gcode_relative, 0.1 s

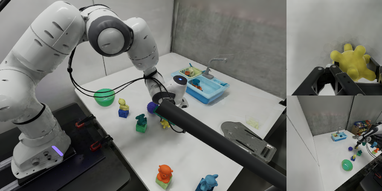R 571 -153 26, -2 14 -99, -25 96 14, 55. Camera 62 -545 752, 50 60 -63, 77 -64 0

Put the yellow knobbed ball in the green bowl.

G91 G1 X-0.9 Y0.2 Z10.6 A0.0 B0.0 C0.0 S14.7
